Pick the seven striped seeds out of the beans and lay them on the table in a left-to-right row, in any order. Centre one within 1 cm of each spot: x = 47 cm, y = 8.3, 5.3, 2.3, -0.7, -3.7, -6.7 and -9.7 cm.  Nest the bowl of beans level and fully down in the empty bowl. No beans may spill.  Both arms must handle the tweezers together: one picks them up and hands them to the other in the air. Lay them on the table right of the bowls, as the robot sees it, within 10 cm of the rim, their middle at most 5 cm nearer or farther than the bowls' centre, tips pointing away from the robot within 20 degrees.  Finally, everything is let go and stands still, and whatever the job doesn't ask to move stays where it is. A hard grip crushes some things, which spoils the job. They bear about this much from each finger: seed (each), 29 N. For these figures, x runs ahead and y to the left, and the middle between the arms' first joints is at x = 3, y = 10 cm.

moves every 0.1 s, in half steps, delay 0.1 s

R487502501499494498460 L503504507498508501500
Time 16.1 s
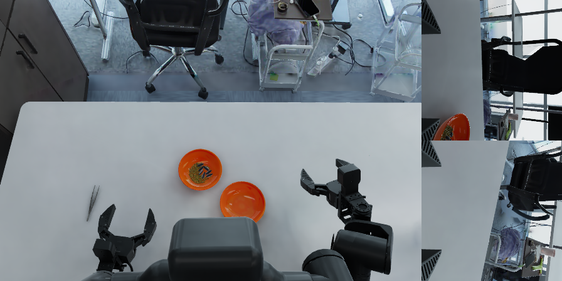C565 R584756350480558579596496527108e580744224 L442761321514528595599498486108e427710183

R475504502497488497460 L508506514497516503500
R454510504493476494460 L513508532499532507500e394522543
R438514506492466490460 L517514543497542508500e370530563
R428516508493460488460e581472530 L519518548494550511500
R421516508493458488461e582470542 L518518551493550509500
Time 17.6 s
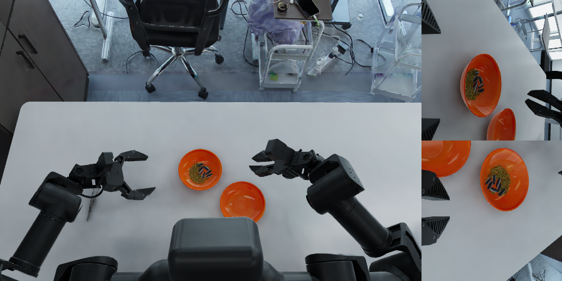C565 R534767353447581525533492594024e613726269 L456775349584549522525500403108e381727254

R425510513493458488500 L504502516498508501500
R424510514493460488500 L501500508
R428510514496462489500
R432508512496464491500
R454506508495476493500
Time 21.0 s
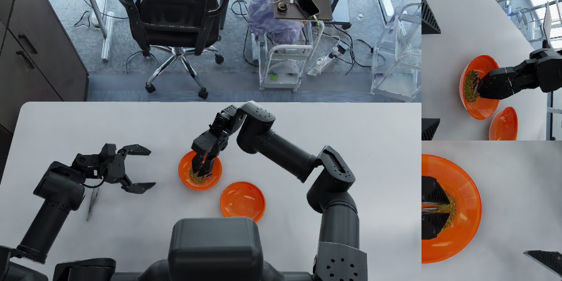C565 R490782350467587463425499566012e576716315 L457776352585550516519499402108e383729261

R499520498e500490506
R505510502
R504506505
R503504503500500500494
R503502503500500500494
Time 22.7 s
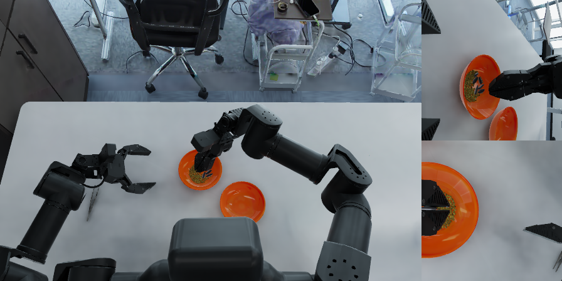C565 R491773351460588474446500584004e586713313 L457776352585550516519499402108e383729261

R559474508502546499500
R567488510502542499500
R558492511502538499500
R542496507500528500500
R525496503500516500500
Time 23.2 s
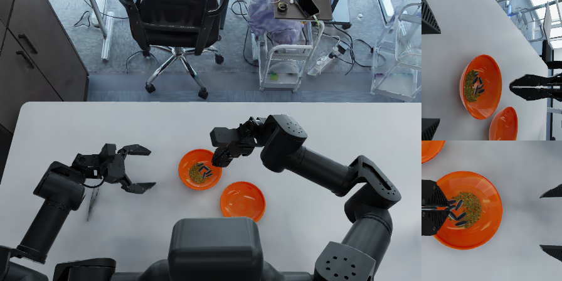C565 R505768355454589492482499598004e599713305 L457776352585550516519499402108e383729261

R510498498500506500500
R503498497
hold
hold
hold
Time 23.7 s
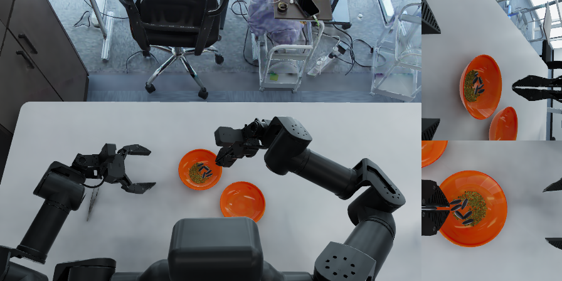C565 R507768355454589495487499599004e601714304 L457776352585550516519499402108e383729261

R504502505499508503500
R508506510500518504500
R519514516500532506500
R525520518502540510500
R526524517500546511500
R524526516499550513500
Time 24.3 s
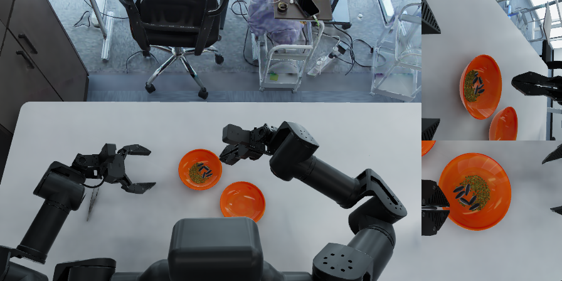C565 R512771360450586509513497599004e602720297 L457776352585550516519499402108e383729261

R515534511499544513500
R514544507498536512500
R504552500498518505500
R498556494
R497540497
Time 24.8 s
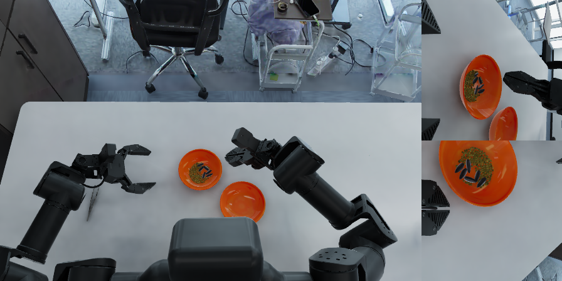C565 R516781364449582524541499591004e599732285 L457776352585550516519499402108e383729261

R499526496
R497510499501500502511
R497504499500500500511
R498500501500500500509
hold
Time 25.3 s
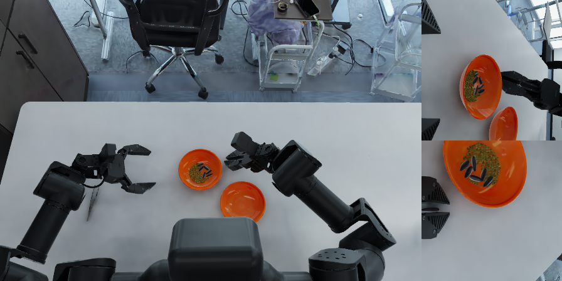C565 R516786363449582524542500591013e599733283 L457776352585550516519499402108e383729261

hold
hold
hold
hold
hold
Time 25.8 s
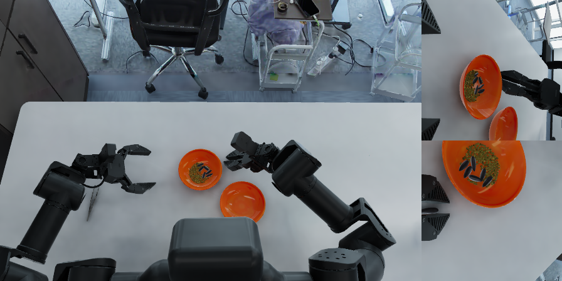C565 R515786363448582524541499591015e599733284 L457776352585550516519499402108e383729261

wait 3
R500482500
R500466500
R488436498499502496500
R479416496497504493500
R430430492500502494500
R394464484500500494500
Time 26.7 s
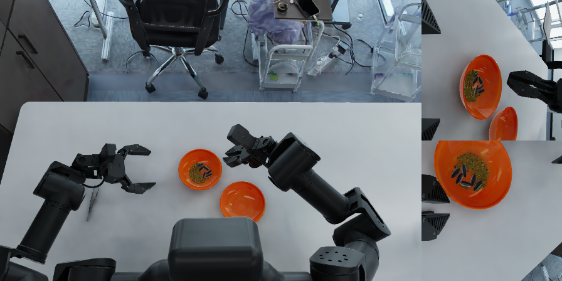C565 R513774362453585524544500590015e595731291 L457776352585550516519499402108e383729261

R389498476497498497500
R408512485497504493500e447468567
R433522488e465478542
R464530491e492486518
R497522499
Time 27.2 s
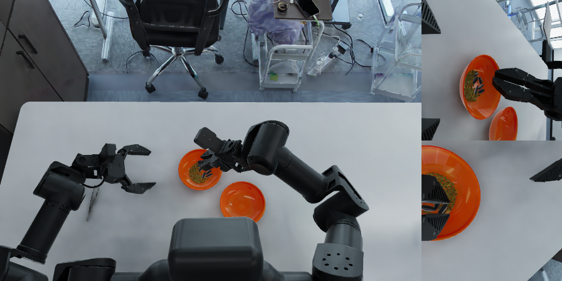C565 R493774359455586523545500589015e583727304 L457776352585550516519499402108e383729261

R506510500
R504502500
hold
hold
hold
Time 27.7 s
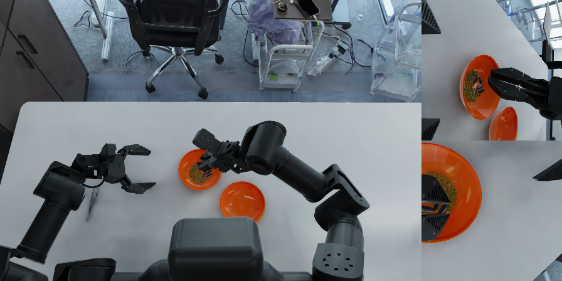C565 R492777359456587523545499589015e584726304 L457776352585550516519499402108e383729261

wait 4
R500514500
R502528499
R503536497
R503538497e520486501
R503530497e519482505
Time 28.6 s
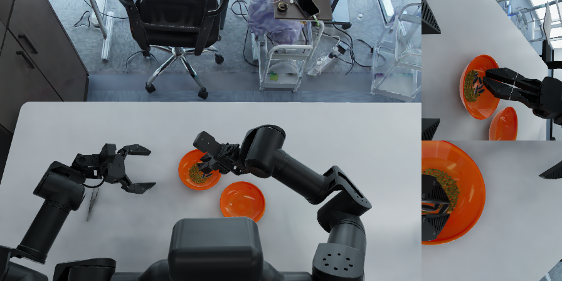C565 R492781358455587523545500589015e585726304 L457776352585550516519499402108e383729261

R510522503
R501510504
R501508502
R501504502500500500491
R501502502500500500491e506492504
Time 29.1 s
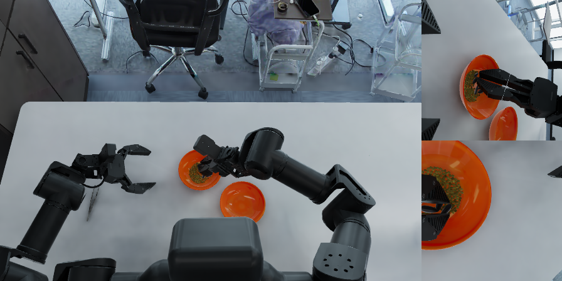C565 R493786358456587523545499589014e588725304 L457776352585550516519499402108e383729261

R501502502500500500495e506492504
R503502503
R503500503
R503500503
R503484503500496500500
R503468501500494500500
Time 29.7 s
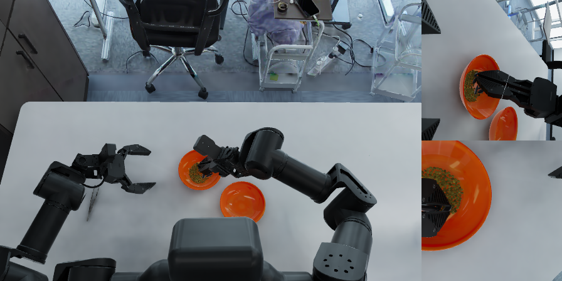C565 R493785358456587522544500590007e589722305 L457776352585550516519499402108e383729261

R501442502502478499500
R497426499501460497500
R520428507505452496500
R538440502503450497500
R563466496502454495500
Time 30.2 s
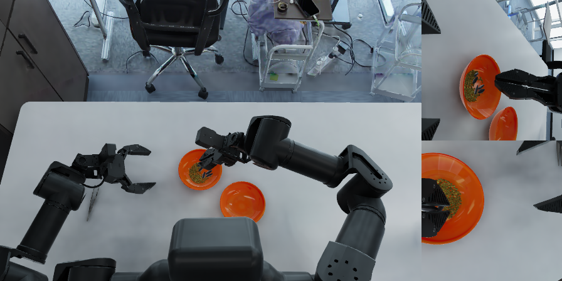C565 R494772357452587507516501599007e594708311 L457776352585550516519499402108e383729261

R571482493503458497500
R557496492503470497500
R539498495501482497500
R516498496499492498500
R504498500
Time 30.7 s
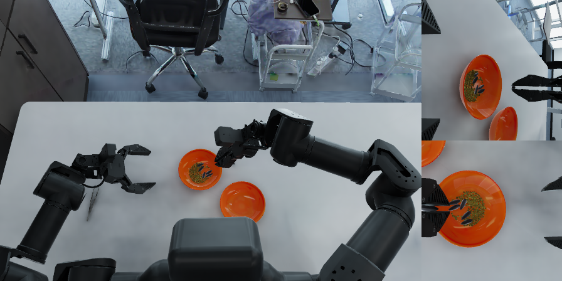C565 R507768355454588495488500599007e605696309 L457776352585550516519499402108e383729261

hold
R495498498
R495498498
R495498498
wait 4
R505502502501506502500
R511504506500514500500
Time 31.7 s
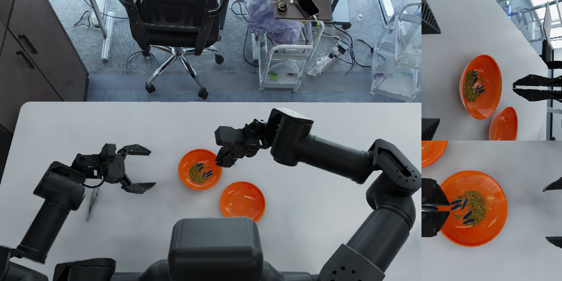C565 R507768355454589495488499599007e605696309 L457776352585550516519499402108e383729261

R528512510499528498500
R534514514500538500500
R545520516498544501500
R551522520498546501500
R549526519498548501500
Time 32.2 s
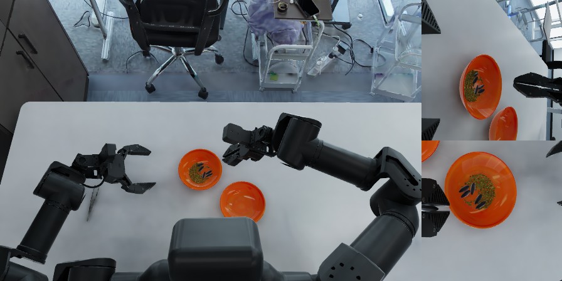C565 R515771360454588510518499598007e608699304 L457776352585550516519499402108e383729261

R543528515498550501500
R532542509498538501500e500552472
R526554507498528501500e496550474
R513556499496514501500
R504550494
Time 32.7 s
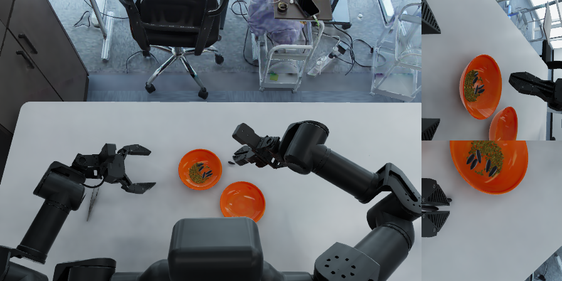C565 R523780364460588525550498587008e610709298 L457776352585550516519499402108e383729261

R502536495
R501526493
R501514497497500499507
R501508497497500499507
R504504499499502498505
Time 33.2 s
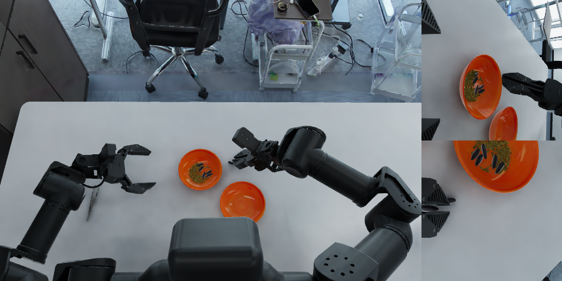C565 R523786363460588524550500586010e609711297 L457776352585550516519499402108e383729261

hold
hold
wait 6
R498478501501496502500
R498458501501494502500
R495432504503474501500
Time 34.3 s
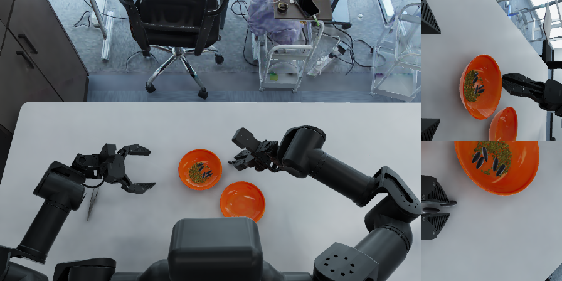C565 R523785362460589523550500587013e609711297 L457776352585550516519499402108e383729261

R488420503503456501500
R448438506504450500500
R409464500503448501500
R381486490501444504500
R383494493503446503500e421506560
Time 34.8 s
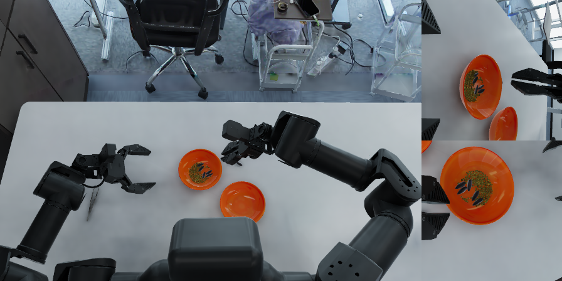C565 R509771361451587504510501599013e605702306 L457776352585550516519499402108e383729261

R396508493503450501500e419512550
R406516491501456502500
R449530497500476500500
R482538503499494498500
R499526503
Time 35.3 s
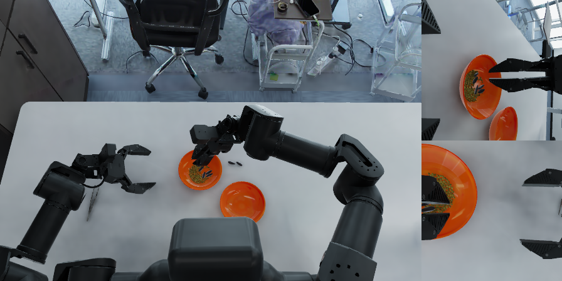C565 R488774359451587488476499597013e589704317 L457776352585550516519499402108e383729261

R499510498
hold
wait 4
R503514503
R506526504
R506534500
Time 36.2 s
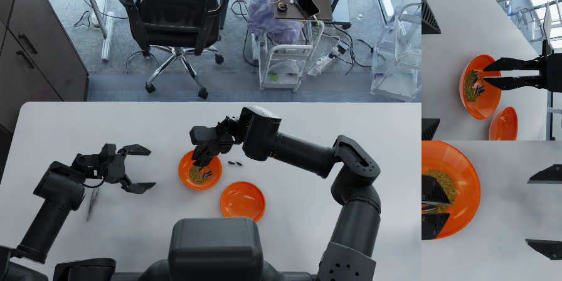C565 R488778359452587488476499597013e588705317 L457776352585550516519499402108e383729261

R502534499
R499528496
R499522496
R499514498
R499510498
